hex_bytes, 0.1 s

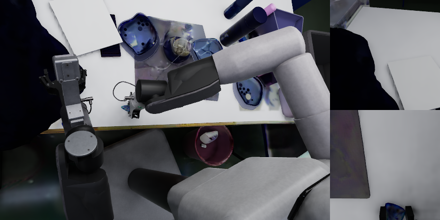R 194 838 162, -1 100 1, 3 1 -100, 23. L -28 665 213, -22 56 80, 96 0 27, 70. Camera 849, 36 92 18, 93 -36 0

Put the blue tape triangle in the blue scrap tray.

7FC8007AA800800800B82800800800800800800000
